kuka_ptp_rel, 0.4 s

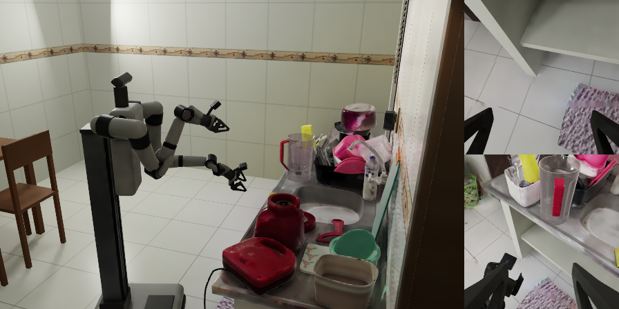R joints 5 -25 -52 -137 -14 89 19, 490 109 300, 85 34 -41, 38 -93 1, 58. L joints 7 11 2 -98 -6 40 -3, 592 286 -86, 75 15 -65, 0 -97 -23, 89. Torso joints 694. Base. Camera 547 -1800 857, -1 94 -34, 100 1 0

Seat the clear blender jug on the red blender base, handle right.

R: GRIP(58.1)
SET_base({forward 10.8, left -15.9, turn_left 2.24})
